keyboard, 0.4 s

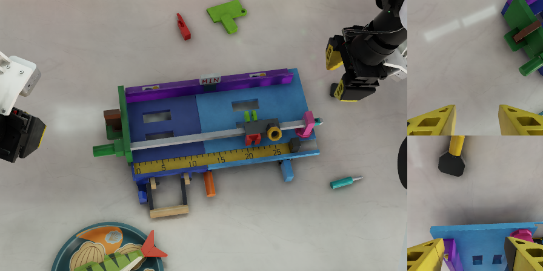R 264 764 453, -29 95 -5, 15 -1 -99, 50. L -242 684 314, 20 88 43, 92 -2 -38, 35. Camera 859, 4 91 41, 100 -4 0

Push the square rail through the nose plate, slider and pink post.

R> a2 f27 s10 k2 j1 x1 L> f1
